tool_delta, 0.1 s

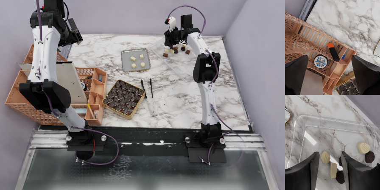R 171 755 821, -56 59 58, 68 -7 73, 40. L -352 546 568, -32 77 55, 87 0 50, 86. Camera 839, 0 88 48, 100 0 0

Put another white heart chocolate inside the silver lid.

R494496504503499500501 L500500500500500500501
